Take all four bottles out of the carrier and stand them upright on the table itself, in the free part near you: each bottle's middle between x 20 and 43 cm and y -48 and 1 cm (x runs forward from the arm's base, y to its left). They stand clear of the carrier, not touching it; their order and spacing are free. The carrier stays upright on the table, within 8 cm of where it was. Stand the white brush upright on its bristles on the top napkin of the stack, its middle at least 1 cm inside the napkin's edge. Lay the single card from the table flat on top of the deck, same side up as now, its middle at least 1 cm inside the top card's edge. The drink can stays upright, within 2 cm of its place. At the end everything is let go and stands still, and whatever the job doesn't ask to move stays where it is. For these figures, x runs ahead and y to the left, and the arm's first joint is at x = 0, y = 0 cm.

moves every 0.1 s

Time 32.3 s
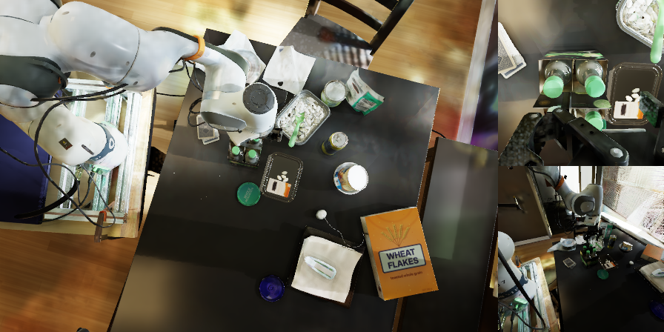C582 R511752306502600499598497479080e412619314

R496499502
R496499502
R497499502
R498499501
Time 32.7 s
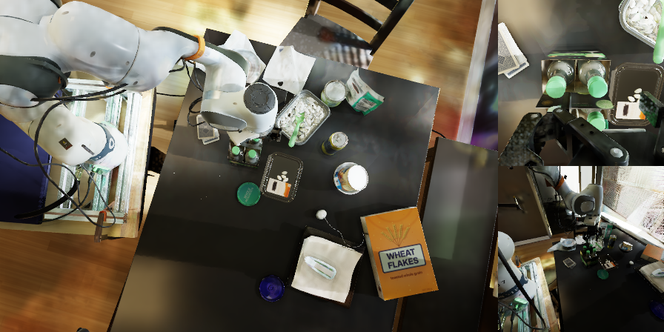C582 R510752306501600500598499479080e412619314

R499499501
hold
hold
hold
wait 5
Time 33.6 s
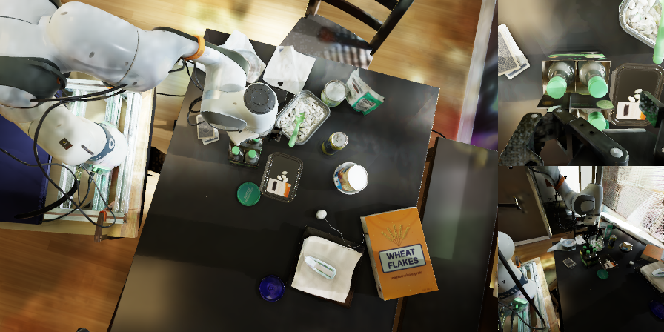C582 R510751307501600500598499479080e411619314

R499501500499500500466
R499503500499500500466
R499504500499500500469
R499505499499500500479
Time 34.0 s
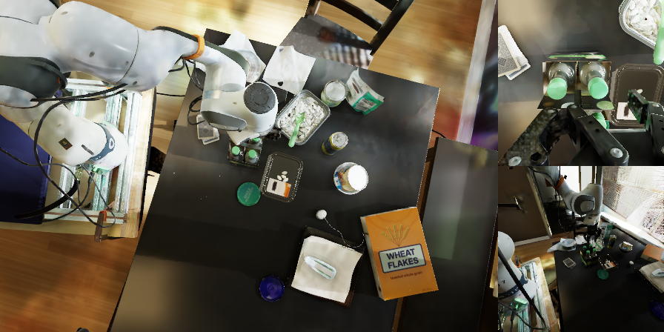C582 R510751307501600500598499478053e411619314

R502509499499498498488
R505513499499497497500
R505521498499496497500
R505529496499496497500
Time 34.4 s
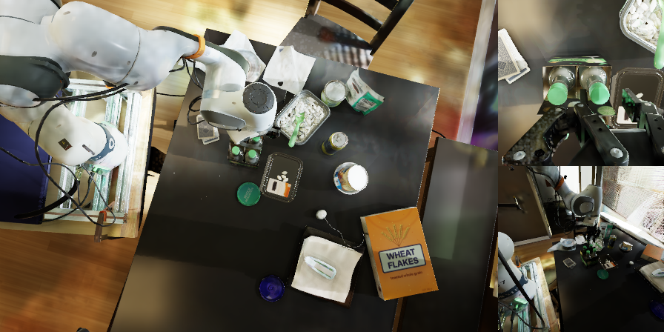C582 R510753309502600502598499479046e412620314

R504531494498496498500
R504531492497497498500
R504525492497497498500
R504519493497497498500
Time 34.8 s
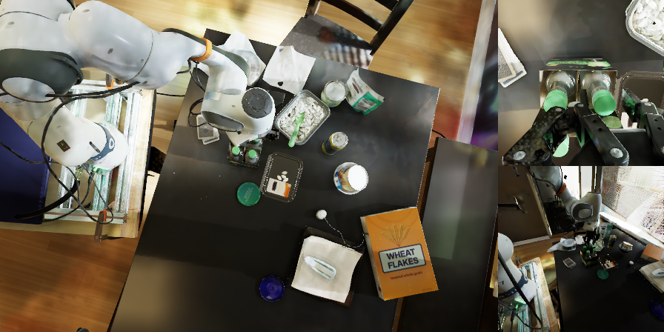C582 R510760308502600502598499480046e416622317

R501513493497497500460
R498509493498497501460
R499506494498497500460
R500505494498497500467
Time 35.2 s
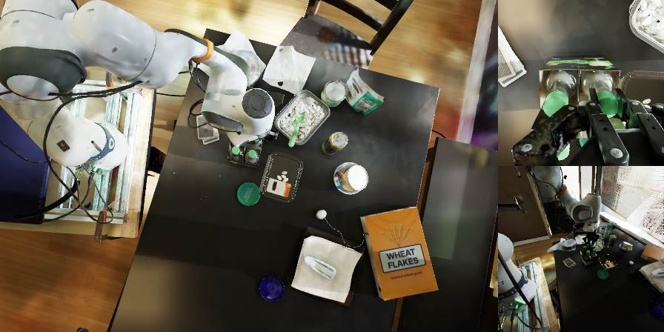C582 R509761308501600501598499480026e417623318

R500505494498497500475
R500505494498497500475
R500505494498497500475
R500505494498497500490
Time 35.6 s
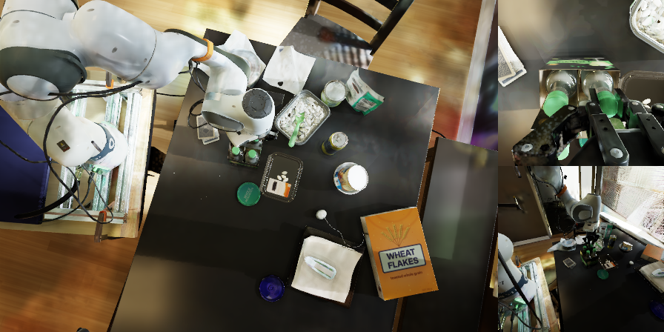C582 R509761308501600501598499480026e417623318

R500505494
R500505494
R500505495
R500505495
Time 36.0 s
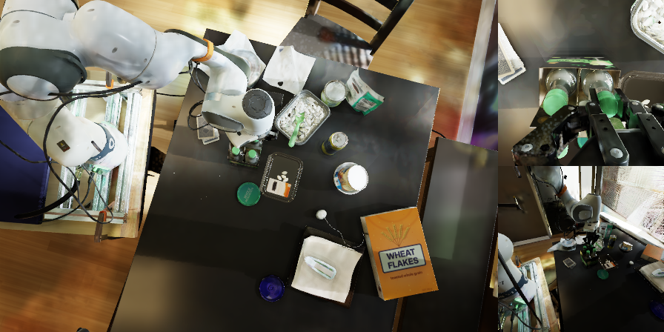C582 R509761308501600501598499482026e417623318

R500505496
R500505496
R497496498498500501490
R494487500498500502490
R494468500
R494449502
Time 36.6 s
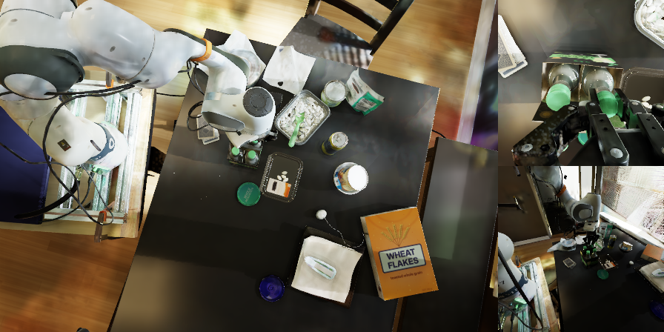C582 R508760306500600498599500484026e415622317

R497425504
R499407505503503499490
R499397504504503498490
R498393504505503498490
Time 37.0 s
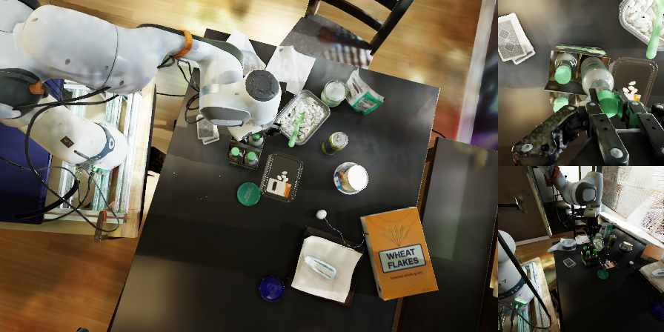C582 R510738306499600496599500485026e405616306

R496399504505503498490
R495406503504503498490
R482424494503503498490
R469438484502503499490
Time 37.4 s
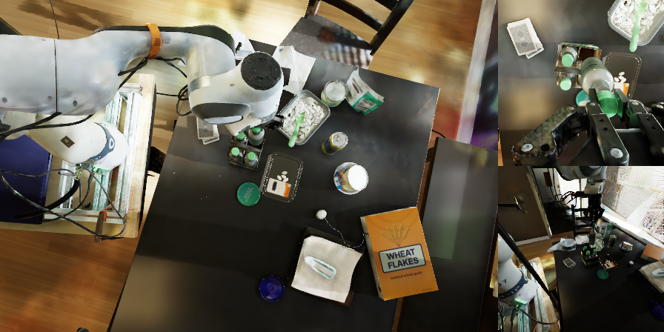C582 R508714304500600499599499484026e393613291

R451457470501503499490e438505442
R437469458502503498490e426511440
R427480452502502498490
R422487451503502497490
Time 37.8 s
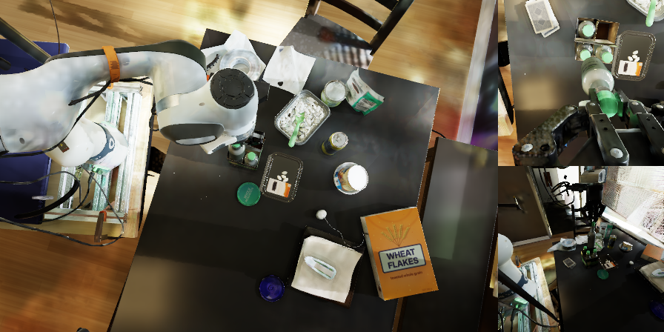C582 R493706290498600497599502483026e377615278

R421492453503502496490
R421495454503501496490
R428513459503500495490
R436530464503499495490
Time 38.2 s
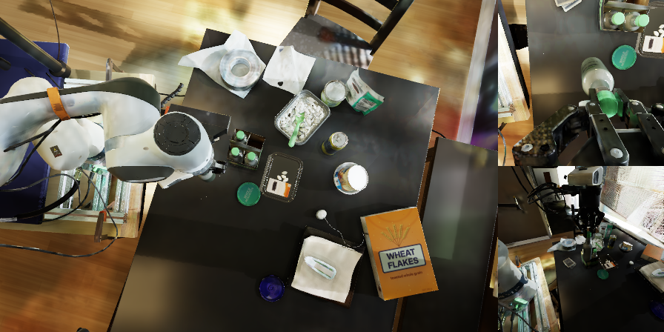C582 R471709273498600498598502481026e355622268

R450552474502499495490e444527495
R463568483502499496490e466516502
R479578491501499496490
R488583495500499497490
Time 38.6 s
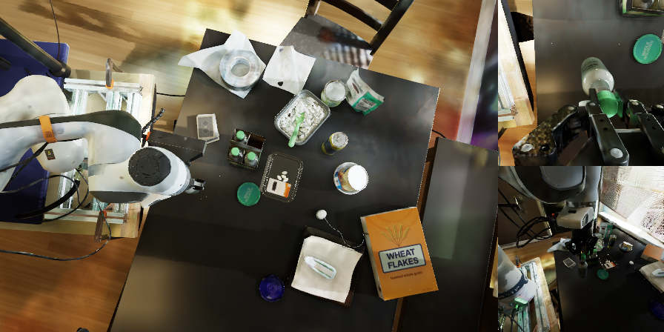C582 R459729266499600500598501481026e345626267

R496581498
R501578498
R504565498
R506554497
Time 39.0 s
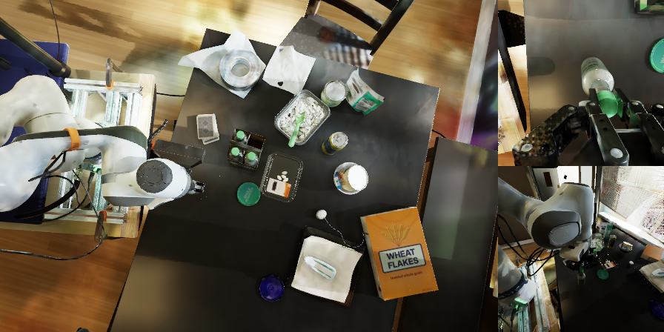C582 R457751266501600502598500481026e356621269

R508538497497499500490
R508528496497499499490e550485513
R508520497e540490512
R508517499
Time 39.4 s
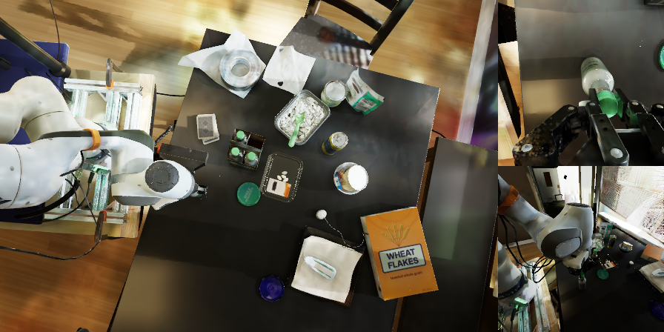C582 R457760264500600499598500482026e370617272

R507511502
R507506504
R506502505
R505502505
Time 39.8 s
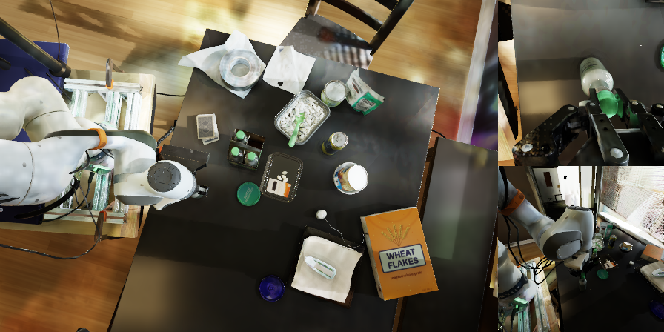C582 R458762264500600499598500482026e374616273

R504502505
R504502505
R504502505
R504502505
R504502505501500499521
R504502505501500499521
R499488504502500500521
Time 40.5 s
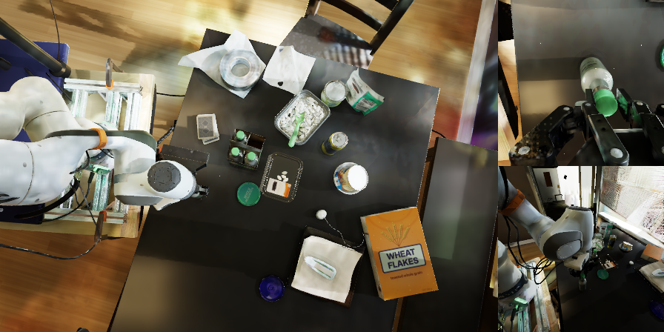C582 R457762264500600499598500482038e373616273

R495474504502500501513
R504456513502501500514
R517441521502502498510
R537443539502504496507
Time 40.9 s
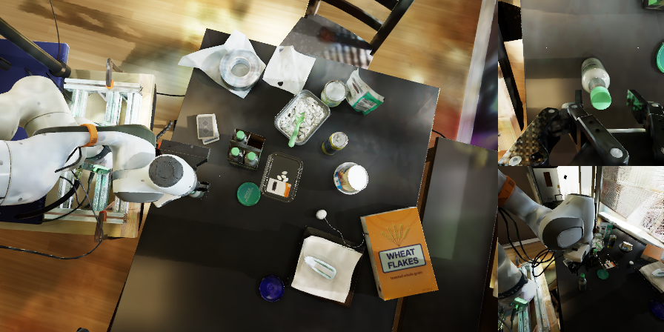C582 R459753267498600499599501483057e367617272

R550452553502505496500
R558469563501505498500
R562482567499505500500
R563494565497505502500
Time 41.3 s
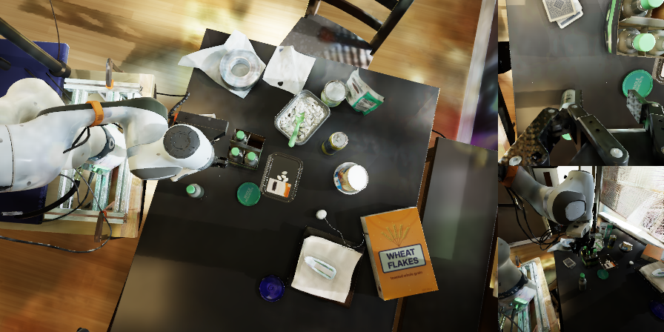C582 R475743287503600504598498481057e371617272

R565501562496505502500
R564511556495505501500
R563518550495505501500
R548527531494504501500
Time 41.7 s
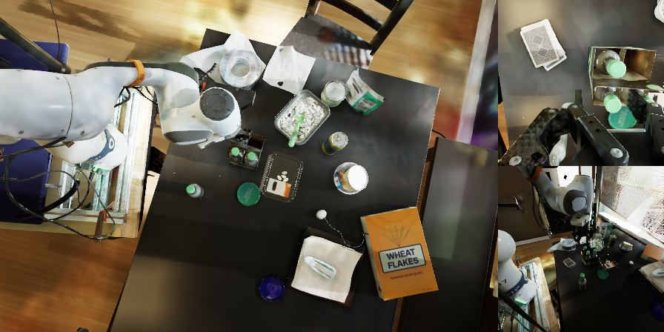C582 R490745307501600505597500477057e392614288

R534532513494503500500
R521524499494502500500
R513513494496501500500
R509502496
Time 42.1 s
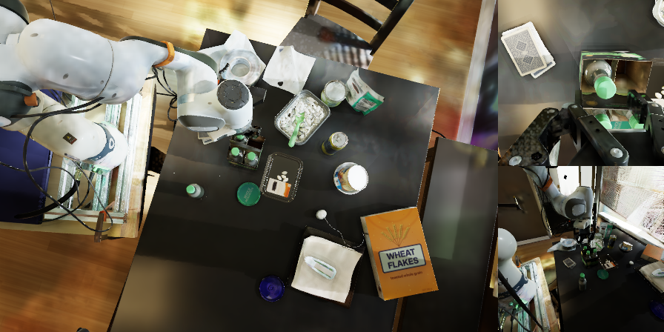C582 R495754308500600499597499476057e402615305

R507495501
R506494503
R504494504
R502495504
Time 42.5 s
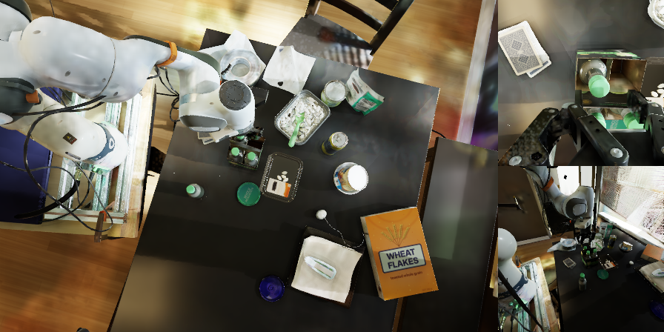C582 R497753308501600499597498475057e403615306

R500497504
R499498504
R498498503
R498499502
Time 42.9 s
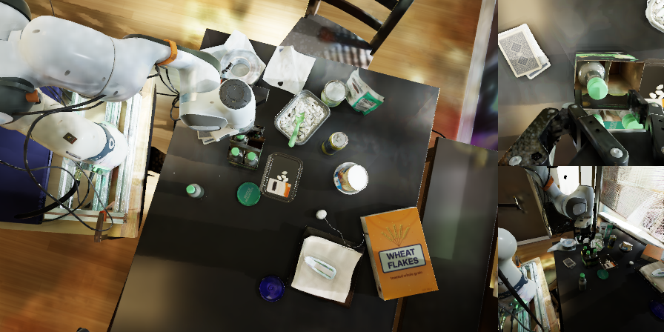C582 R497753309502600499597498475057e403615306

R498499501
R498499500
R498499500
hold
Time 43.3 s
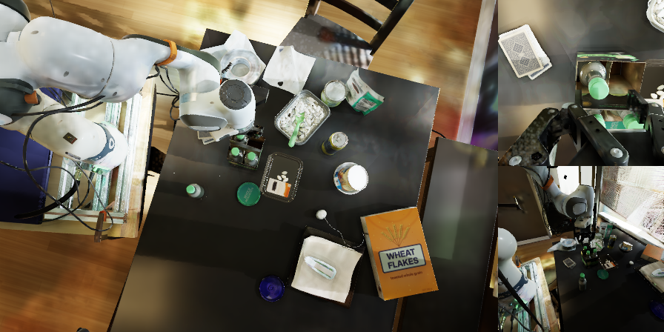C582 R497752309501600500597499475057e403615305

hold
hold
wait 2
R502507499500500498500
R504513500500500497500
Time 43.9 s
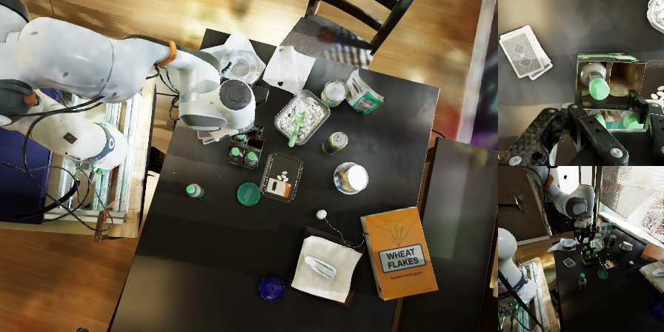C582 R497752309501600501597499475057e403615305

R503521499500500497500
R503529498498500497500
R502531495497500498500
R503530493496500498500
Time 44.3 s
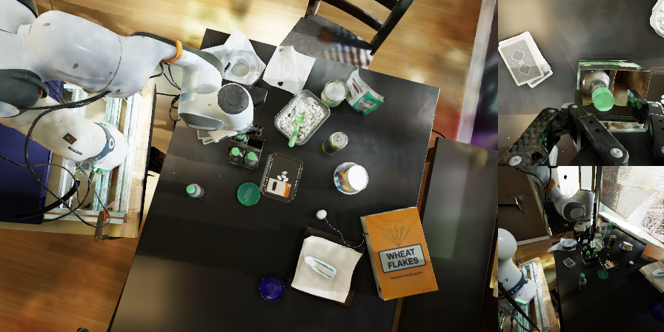C582 R497757311502600503597499476057e405616309

R503525492496500499500
R503519492496500499500
R501514492497501500460
R500509493497501500460
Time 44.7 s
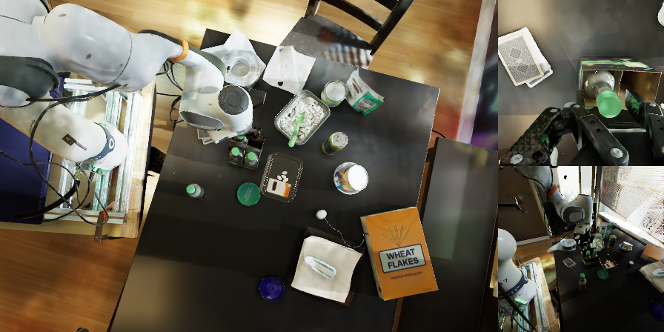C582 R496761310501600501597499476048e408618314

R501507493498501500460
R501506494498501500460
R501506494498501500467
R501506494498501500475
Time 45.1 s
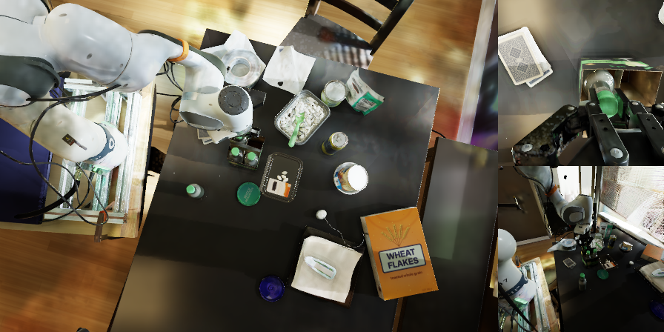C582 R496761310501600501597499476026e408618314

R501506494498501500475
R501506494498501500475
R501506495
R501506496
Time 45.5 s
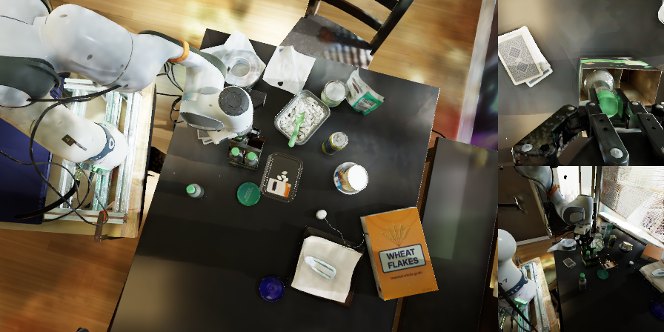C582 R496761310501600502597499475026e408618314

R501506496
R501506496
R497496500499500501490
R494487505500500502490
R494467505
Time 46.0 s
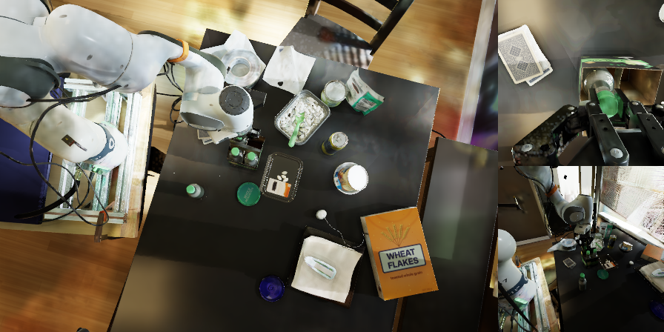C582 R495761309500600500597500476026e407617312

R494448506
R497424506
R498408505504502499490
R498399502505502498490
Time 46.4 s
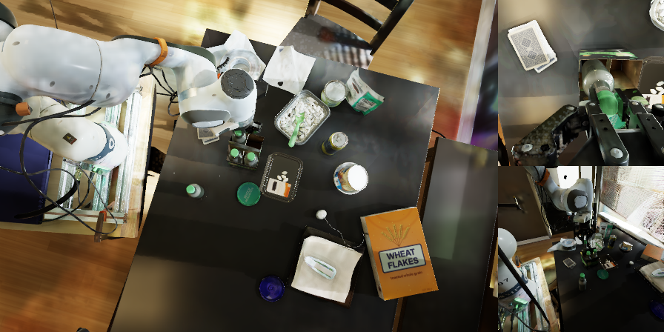C582 R496743309498600496597501477026e398614298

R498395500505502497490
R497402498504502497490
R496409496502502497490e456505457
R480429487501502497490e452509461
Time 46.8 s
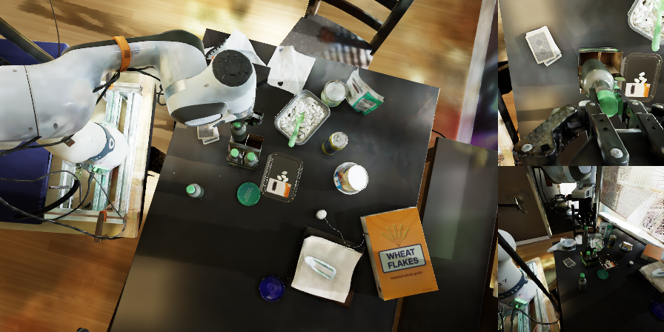C582 R495716309500600501597500477026e384614279

R465445476
R446467464
R432481456
R428507456
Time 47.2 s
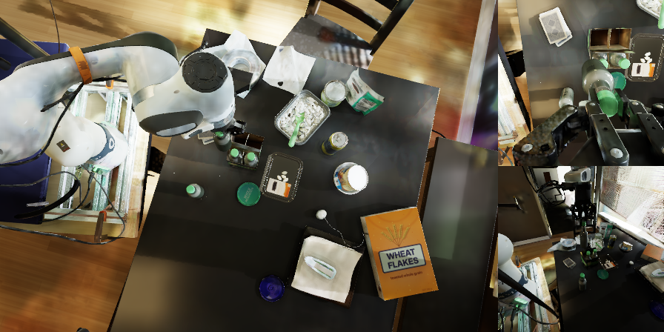C582 R482706297498600498597501476026e369618270

R429528461502501497490
R442554472502500496490e436531477
R454571483502499496490e456521490
R472583493502499496490
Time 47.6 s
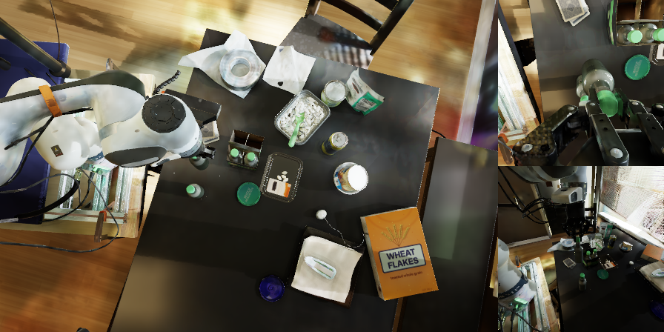C582 R465720285499600499596501473026e353625264

R483589498502498497490
R493587501501498498490
R498584501
R502571500
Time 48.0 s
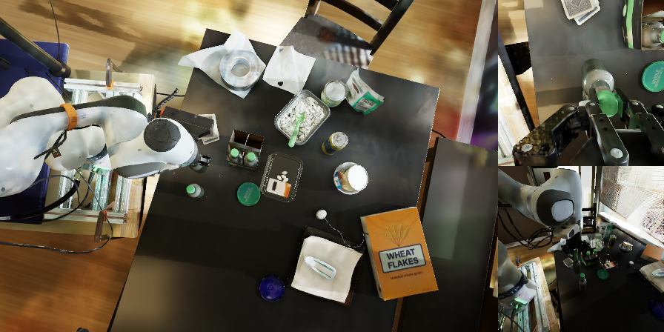C582 R461745285501600502596500473026e358622267

R505560500
R507544500498498499490
R507532499498497499490
R506524500498497499490
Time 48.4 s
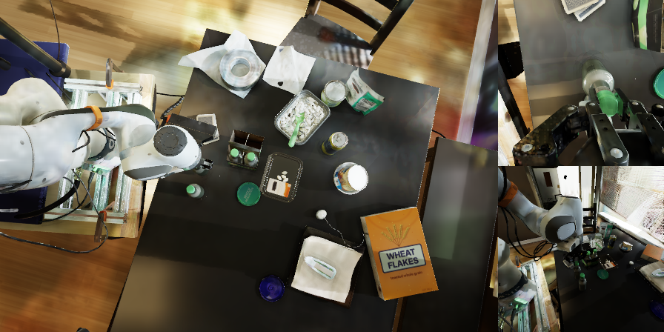C582 R461759284500600500596500473026e373616273

R506519502e533493516
R506513503
R505508504
R505504505
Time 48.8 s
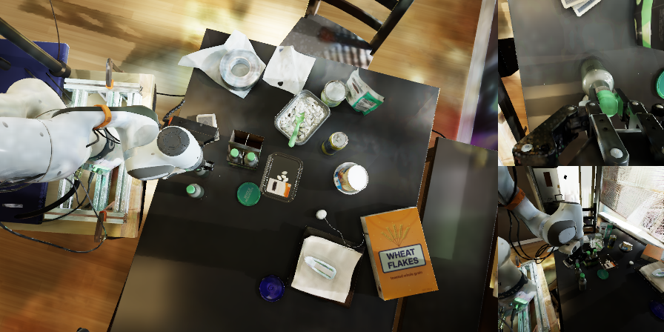C582 R461762283500600498597500474026e379615276

R504502506
R504502506
R504502506
R503502506
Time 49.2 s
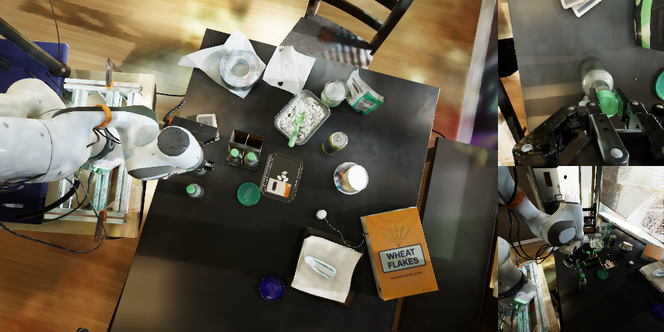C582 R462762283500600499597500475026e379615276

R503502506
R503502506501499499521
R502503505501500499521
R497488503501500500521
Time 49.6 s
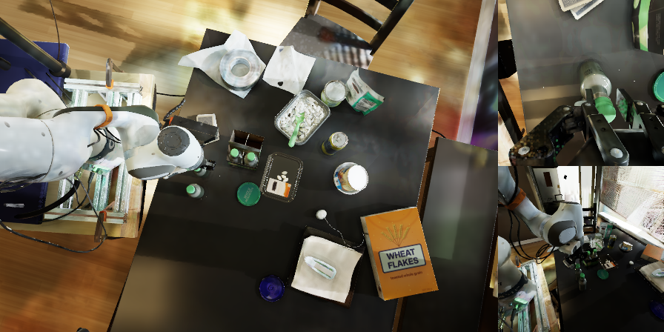C582 R462762284501600499597499475038e379615276

R490474501501500502513
R502453503
R517434506502499499500
R545439513502500497500
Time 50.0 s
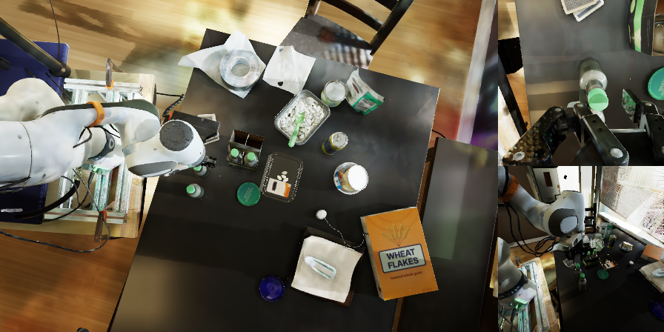C582 R465752286499600499597500477047e373616272

R564453519502500497500
R573480521500499499500
R576503519497498502500e589484565
R558524508494498503500e587486579
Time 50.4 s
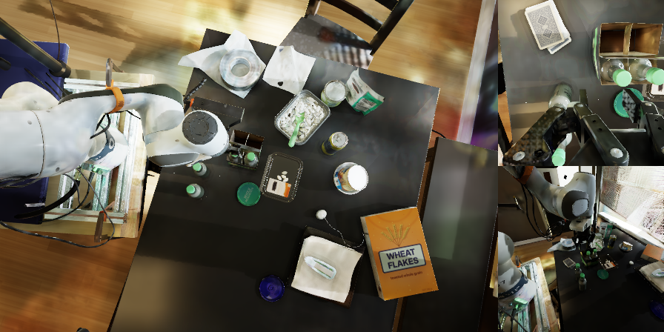C582 R484744295503600508597499477047e382616275

R541536497492498502500
R523531489491498501500
R511519486492499501500
R505507488495500501500
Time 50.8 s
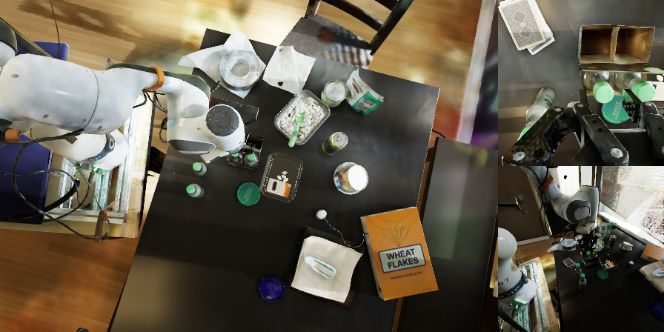C582 R492753295502600500598498479047e398614294

R503500493
R501497497
R500497499
R499498501
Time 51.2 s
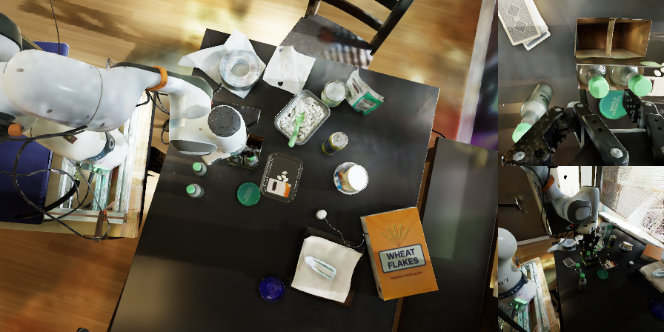C582 R493753293502600499598497478047e399614296

R498498503
R498499503
R498499503
R498499503
R498499502
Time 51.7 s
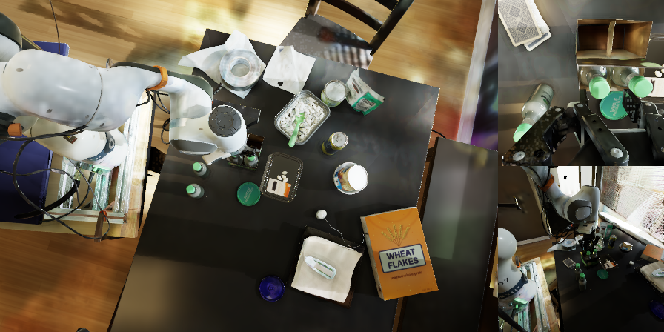C582 R492752294502600499598498478047e399614296

R499499501
hold
hold
hold
